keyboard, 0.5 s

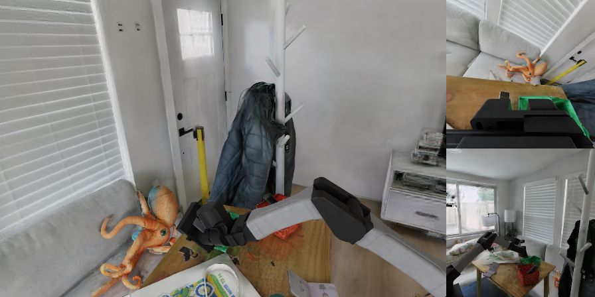R -113 599 698, -64 45 62, 46 -42 78, 5. Camera 623, -2 36 93, 100 6 0

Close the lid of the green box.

> a7 r59 s9 k17 q1 j13 x5
